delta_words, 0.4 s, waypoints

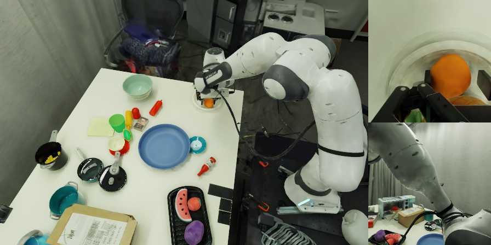R 132 947 816, 0 100 0, -100 0 -6, 64. Camera 975, 0 81 58, 100 0 0

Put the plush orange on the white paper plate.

R right 2 up 96 near 1 tipaway 0 open 1
